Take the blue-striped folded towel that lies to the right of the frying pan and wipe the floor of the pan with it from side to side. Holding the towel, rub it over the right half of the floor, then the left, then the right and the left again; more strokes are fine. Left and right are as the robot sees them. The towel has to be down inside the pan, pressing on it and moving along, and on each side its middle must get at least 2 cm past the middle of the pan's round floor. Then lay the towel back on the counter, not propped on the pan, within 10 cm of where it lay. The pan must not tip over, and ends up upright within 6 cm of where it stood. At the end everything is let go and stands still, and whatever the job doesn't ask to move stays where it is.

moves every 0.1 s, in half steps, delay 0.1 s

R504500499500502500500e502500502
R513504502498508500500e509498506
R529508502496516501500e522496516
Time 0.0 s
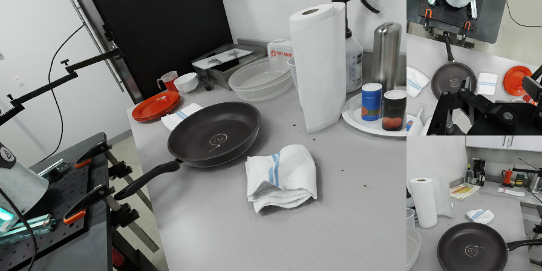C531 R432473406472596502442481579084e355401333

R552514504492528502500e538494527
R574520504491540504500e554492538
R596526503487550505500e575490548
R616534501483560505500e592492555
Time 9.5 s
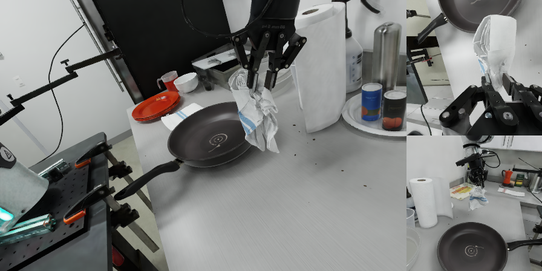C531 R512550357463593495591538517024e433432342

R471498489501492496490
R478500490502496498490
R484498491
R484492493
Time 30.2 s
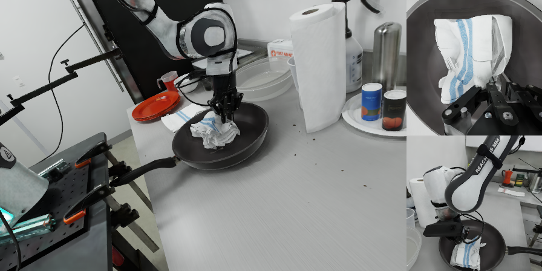C531 R488602419478596484582527551014e439456373

R494500509
R497500505
hold
hold
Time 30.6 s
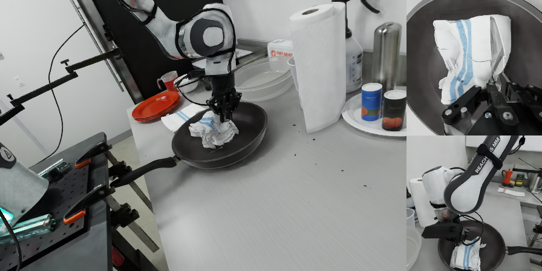C531 R487602421478596484582527551014e438456373

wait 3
R512496477498498498490
R522490455493498497490
R533490432491498496490
R540490413487496494490
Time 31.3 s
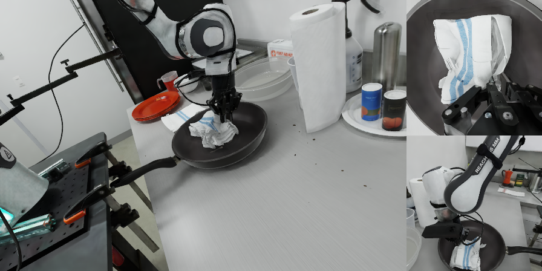C531 R488602420478596484582527550014e439456373

R536490415489496494490
R536492413487494494490
R532494416487492494490
R529496419487490494490
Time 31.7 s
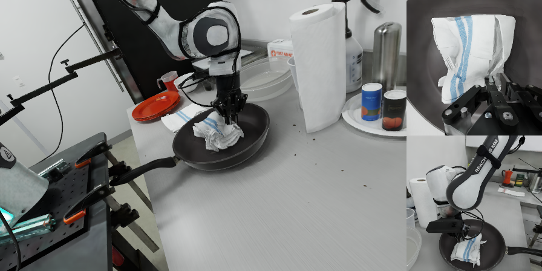C531 R492602414479596482584527548014e439456372

R526496424487490494490
R521496431489490496490
R517498433489490496490
R517498433489490498490
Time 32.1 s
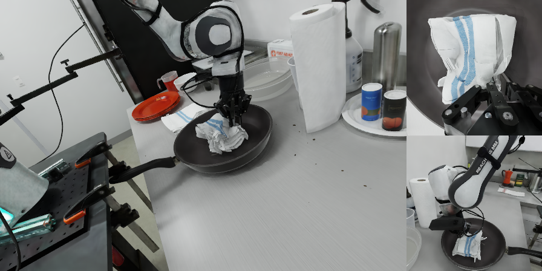C531 R494602410481596480584527548014e439455371

R517500431489490498490
R517500431489490498490
R517502429489490498490
R515502434489490498490
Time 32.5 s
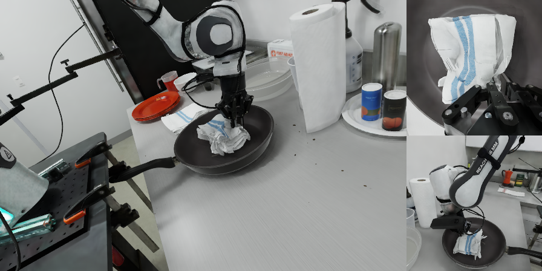C531 R495601407481596479584527547014e439455371

R512502438489490498490
R509502443489490498490
R508502445489490498490
R508502445489490498490
